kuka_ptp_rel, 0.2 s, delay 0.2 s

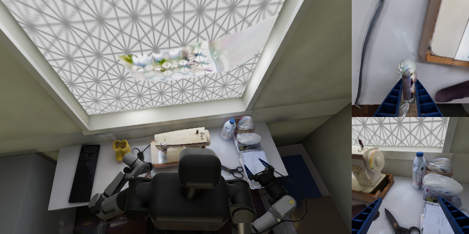R joints 23 -13 -61 -109 74 -83 15, 242 -407 260, 88 39 -28, 40 -92 -2, 101. L joints 7 49 -12 -130 -135 -85 -142, 224 261 89, 13 -12 -98, 33 -93 16, 20. Camera -143 34 1422, 52 3 -85, 3 -100 -2

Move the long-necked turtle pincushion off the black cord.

L: PTP_REL {A1 -0.25, A2 0.61, A3 -1.58, A4 1.40, A5 -0.30, A6 2.07, A7 -0.26}
L: GRIP(0.0)
